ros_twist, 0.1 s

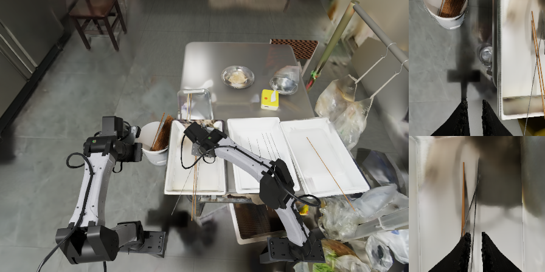R 372 71 108, 43 11 -90, -1 -99 -13, 14. L 281 315 215, 40 -14 -90, -2 -99 15, 18. Camera -105 41 951, 55 3 -84, 5 -100 0

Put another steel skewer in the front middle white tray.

right_twist: {linear: {x: 0.003, y: 0.028, z: -0.010}, angular: {x: -0.03, y: 0.01, z: -0.02}}
right_gripper: {position: 0.014}
left_twist: {linear: {x: 0.000, y: 0.000, z: 0.000}, angular: {x: 0.00, y: 0.00, z: 0.00}}
left_gripper: {position: 0.017}
